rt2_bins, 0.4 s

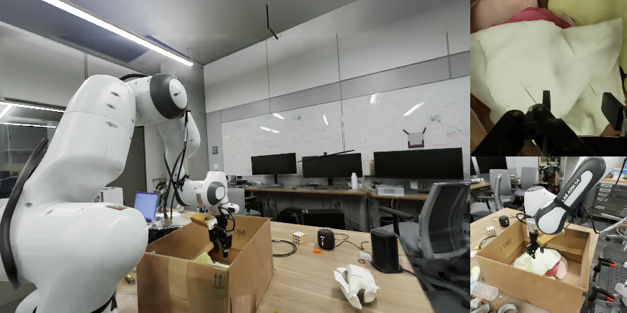R 539 150 155, 0 -1 -100, 20 98 -1, 55. Camera -91 -386 538, 82 57 3, 57 -82 -6

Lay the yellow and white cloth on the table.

0 128 128 115 128 128 128 89
